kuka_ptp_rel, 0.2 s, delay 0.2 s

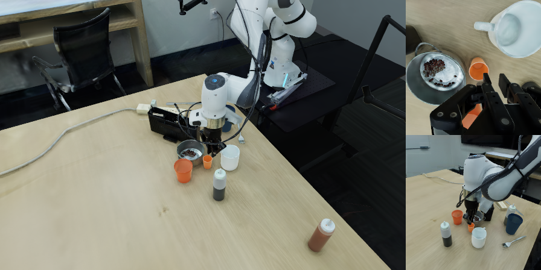R joints 17 39 9 -102 -9 141 19, 595 290 105, 1 1 -100, -19 98 1, 21. Camera 1013 934 964, -36 -61 -70, -86 50 0

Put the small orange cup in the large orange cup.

PTP_REL {A1 0.00, A2 1.04, A3 0.03, A4 1.20, A5 -0.04, A6 -0.87, A7 -0.54}
GRIP(20.8)
